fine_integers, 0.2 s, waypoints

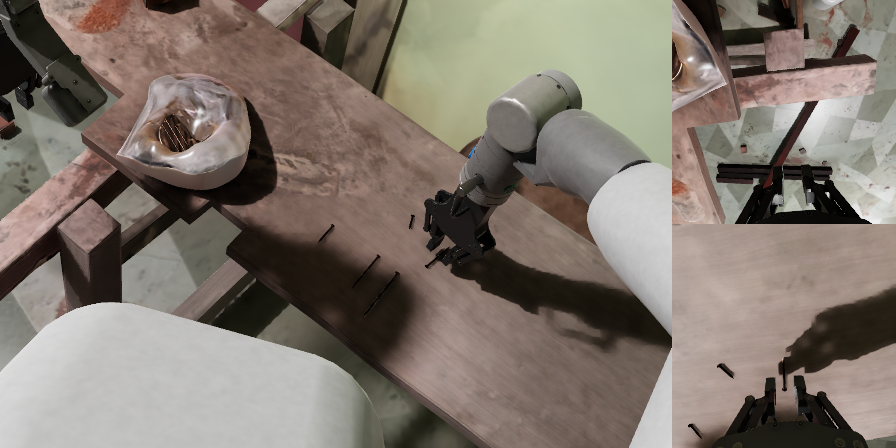R 520 -165 18, -7 5 -100, -54 -84 0, 18. L 480 326 111, 0 -1 -100, -90 43 0, 18. Camera -5 -7 876, 52 -3 -86, 24 -96 17
51994,-16471,1822,-29914,8691,1284,1755,47989,32581,11114,16821,-26509,100,1757

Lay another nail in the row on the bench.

51994,-16471,1422,-29904,8701,1351,1798,48029,32608,11095,16845,-26497,114,1836
